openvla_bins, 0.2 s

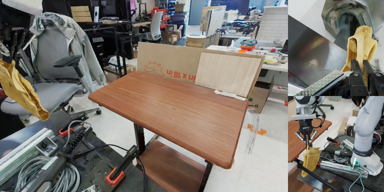R -391 -110 411, -54 72 43, 6 -48 87, 9. Camera 332, -7 -84 -54

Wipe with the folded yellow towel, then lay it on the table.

146 112 131 131 108 122 0
